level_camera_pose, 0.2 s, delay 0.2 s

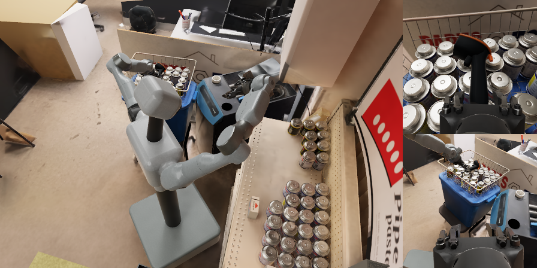R 139 1033 1056, -45 71 54, 78 1 63, 54. L -351 1446 1666, 13 80 59, 97 3 -26, 60. Camera 1267, 0 80 60, 100 0 0
R535758514455571554578501563054 L412861666513580559597503474060

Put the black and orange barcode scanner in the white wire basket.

L413847664513580559597503474060
